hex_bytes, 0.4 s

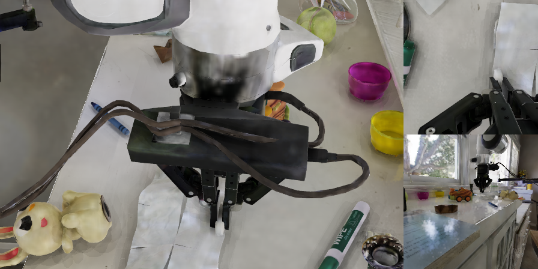R 20 452 434, 1 100 0, -99 1 17, 9. Camera 487, 0 62 78, 100 0 0

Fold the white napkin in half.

7FC7F8805800800800FE9
